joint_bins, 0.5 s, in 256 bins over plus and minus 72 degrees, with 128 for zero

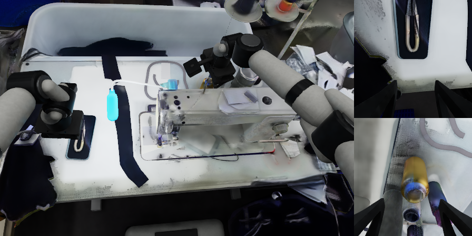R joints -60 11 -54 -51 -25 11 -78, 586 -90 130, 0 0 -100, 96 28 0, 66. L joints -61 57 -66 -81 98 68 16, 401 339 141, -2 0 -100, -11 -99 0, 44. Camera 122 140 827, 42 -13 -90, -9 -99 10

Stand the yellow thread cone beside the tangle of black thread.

128 128 128 128 128 128 128 187 128 128 129 128 127 129 128 127
